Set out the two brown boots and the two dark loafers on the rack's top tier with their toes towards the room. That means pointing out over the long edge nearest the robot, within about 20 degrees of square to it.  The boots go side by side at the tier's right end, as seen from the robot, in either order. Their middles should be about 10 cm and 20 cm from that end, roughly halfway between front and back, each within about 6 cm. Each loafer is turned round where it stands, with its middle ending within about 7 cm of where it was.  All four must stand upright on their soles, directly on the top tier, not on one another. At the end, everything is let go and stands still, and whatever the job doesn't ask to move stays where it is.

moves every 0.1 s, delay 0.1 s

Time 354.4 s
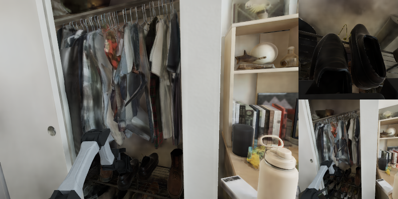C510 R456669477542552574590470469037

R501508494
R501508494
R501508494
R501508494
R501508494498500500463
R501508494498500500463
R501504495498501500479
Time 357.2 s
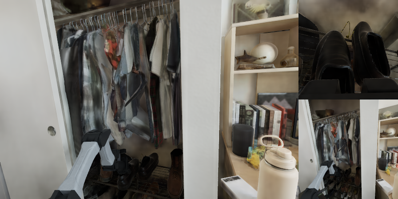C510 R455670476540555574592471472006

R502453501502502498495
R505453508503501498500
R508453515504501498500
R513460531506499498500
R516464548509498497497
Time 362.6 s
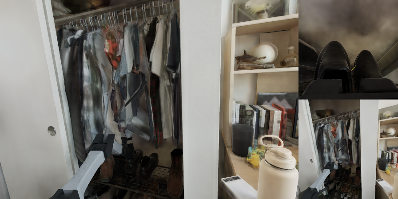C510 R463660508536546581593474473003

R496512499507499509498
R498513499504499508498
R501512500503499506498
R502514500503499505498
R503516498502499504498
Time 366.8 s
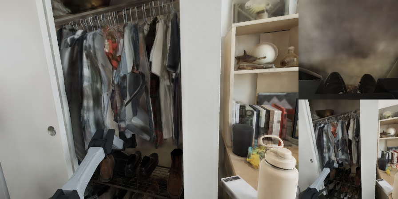C510 R463641516532528590595489470027

R497517484491500500500
R498515484491500500500
R498515484491500500500
R498515485491500499500
R499513488493500499500
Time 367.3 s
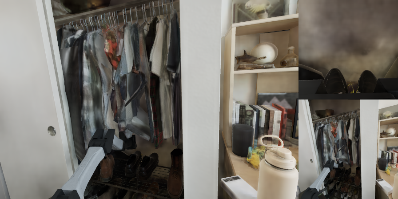C510 R463643514532532589595489470027

R500511490495500499500
R500509493496500499500
R501505496
hold
hold
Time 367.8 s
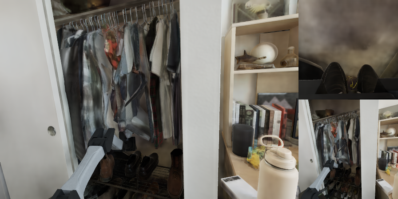C510 R463645512532536588595487471027

hold
R494481499503499498500
R487462498506497496500
R479459490506496494500
R470465484504494493500
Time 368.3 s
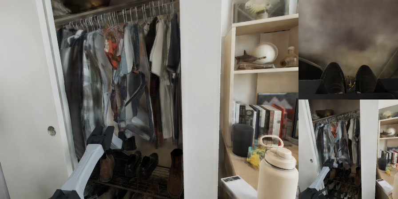C510 R462638509532532589595485471027

R472483486501495495500
R471502481498495495500
R473512474496495495500
R475514473495496495500
R473507473495494495500
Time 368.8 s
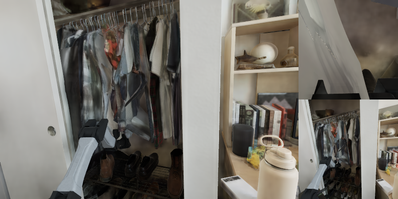C510 R451635499528532590595478478027

R472500472496493494500
R474496473497493495500
R472496474496493494500
R470498472495492494500
R469499471494492494500
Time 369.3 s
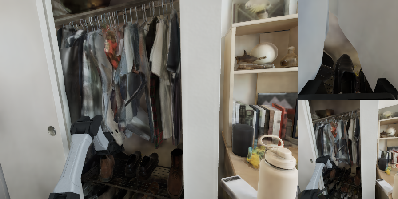C510 R441634486523537590595470488027

R468502471492491495500
R469505471491491495500
R469508469489491496500
R477509479492494497500
R477508482491493498500
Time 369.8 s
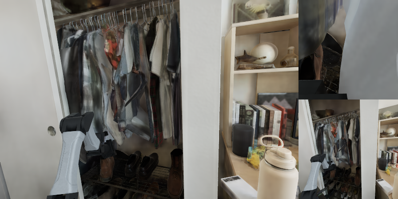C510 R429635473515547587593464503027

R476508480489491498500
R474502486489490499500
R472496497492489500500
R474490509494489501500
R475482519496489502500
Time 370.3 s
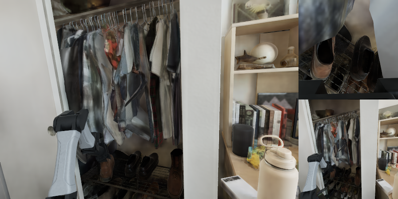C510 R423638465510563577591463518027

R476474529499489504500
R476471534501489504500
R477474537501489504500
R478479537499490504500
R477488538498490503500
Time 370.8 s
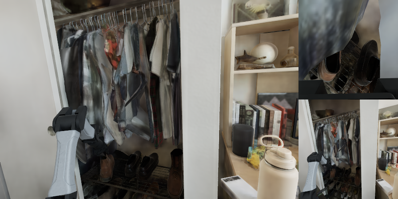C510 R418627474502567574589466529027

R476500538496491503500
R473514534494491502500
R470520532493491501500
R474520523495493501500
R476522523498494501500
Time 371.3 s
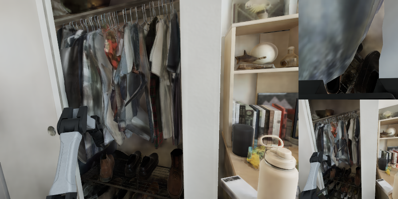C510 R412622486496570571587467537027

R480527521497495501500
R481531520497495501500
R484531513496496501500
R487532508497496501500
R489530507498497501500
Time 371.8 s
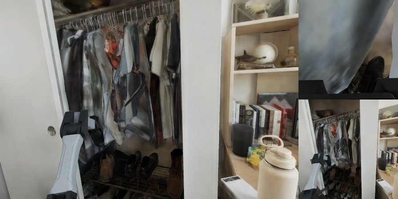C510 R409625491495571570586467540027

R491530507498497501500
R491531507498497501500
R491531507499497502500
R491529508499497502500
R492530506498498502500
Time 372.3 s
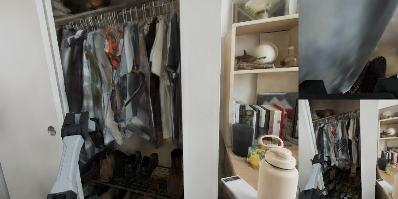C510 R409628492494570571585467540027

R493530504498498502500
R493527505498498502500
R493524504498498502500
R493524503498498501500
R494524503498498501500
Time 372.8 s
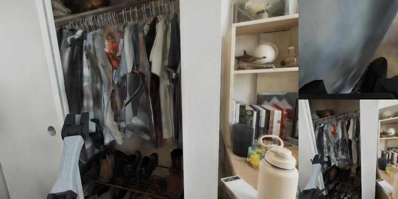C510 R408630493494570571585467540027

R494524503498498501500
R494522501497498501500
R495515501
R496504502
R497497502
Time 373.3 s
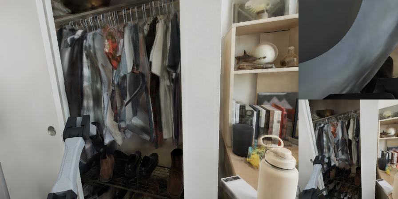C510 R408637493492572569585469542027

R498496501
hold
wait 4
R501513504
R502526508
R503529509
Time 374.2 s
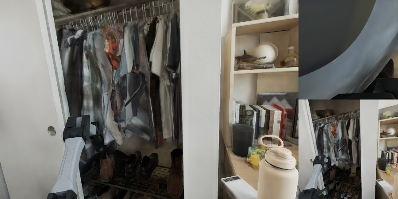C510 R407637495491570571585468542027

R505535505
R507532505
R507521506
R508516507501501501500
R508514507
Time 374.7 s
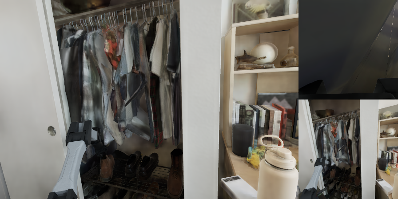C510 R406647496491572569584469544027

R508515507
R509514503
R510515503500501500488
R511513504500501500488
R510516503
